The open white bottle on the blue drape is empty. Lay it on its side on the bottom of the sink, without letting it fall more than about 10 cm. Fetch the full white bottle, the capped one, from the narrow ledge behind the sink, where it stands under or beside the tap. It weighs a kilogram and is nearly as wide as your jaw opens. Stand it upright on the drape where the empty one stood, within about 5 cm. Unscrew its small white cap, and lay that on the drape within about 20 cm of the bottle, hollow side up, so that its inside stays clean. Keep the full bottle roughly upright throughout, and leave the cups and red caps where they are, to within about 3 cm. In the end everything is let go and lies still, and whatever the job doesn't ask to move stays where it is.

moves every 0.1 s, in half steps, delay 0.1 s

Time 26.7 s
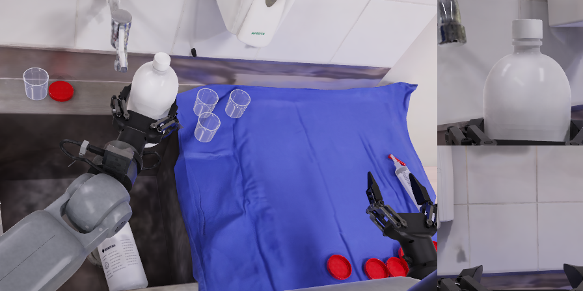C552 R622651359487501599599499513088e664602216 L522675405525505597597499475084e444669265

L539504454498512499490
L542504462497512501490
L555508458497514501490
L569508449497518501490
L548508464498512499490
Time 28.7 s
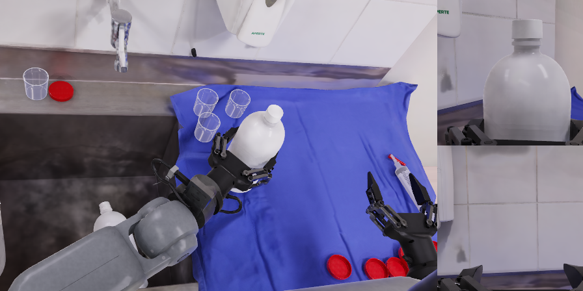C552 R622651359487501599599499513088e664602216 L577673386561505579579498439084e457673275

L556510496497510501490
L551514498499508502490
L564516497497510501490
L584510492497514501490
L556508496497510501490e522492535
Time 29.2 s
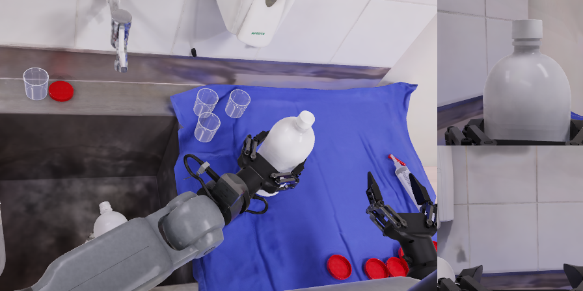C552 R622651359487501599599499513088e664602216 L593673386568505573573499432084e466674282

L551512498497508501490e521490537
L564514499497510501490
L583510494498514499490
L556508496498510499490
L550512500497508501490
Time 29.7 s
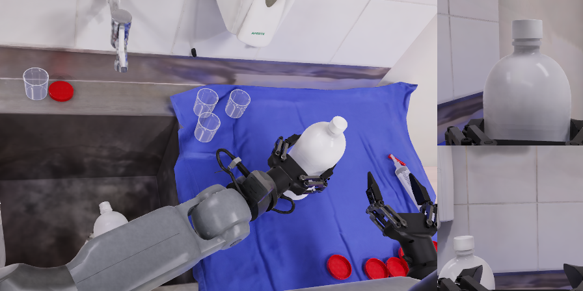C552 R622651359487501599599499513088e664602216 L608673386574505567567499426084e474672291

L564514499497510501490e533482540
L575508493498512499490e538480544
L556508496499508502490
L538522499497504501490
L534530497497504501490
